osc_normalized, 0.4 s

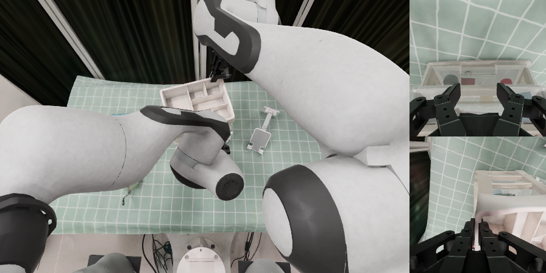R 627 -60 247, -9 26 -96, -95 -32 0, 5. L 429 -43 87, 56 17 -81, -30 95 0, 53. Camera 166 -40 848, 38 0 -93, 3 -100 1

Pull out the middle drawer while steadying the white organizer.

[0.000, 0.000, 0.000, 0.000, 0.000, 0.000, 0.99, -0.255, -0.080, 0.000, 0.002, -0.007, 0.000, -0.52]
